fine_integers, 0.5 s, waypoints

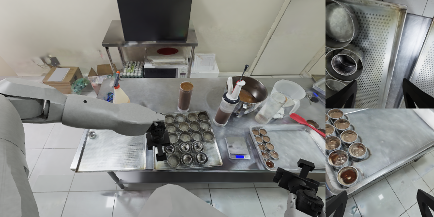R 593 -280 99, 77 -7 -63, 3 -99 15, 89. L 408 288 81, 1 1 -100, -67 74 0, 58. Base. Head 31 51. Camera 121 81 825, 53 33 -78, 53 -85 0
59256,-28018,9927,27288,1421,12879,8942,40845,28802,8061,-11263,29244,60,5770,0,0,0,5475,8956

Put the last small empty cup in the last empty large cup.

59262,-28001,9915,27280,1424,12906,8942,35243,46932,8115,-11035,29400,-339,5894,0,0,4,5473,8930
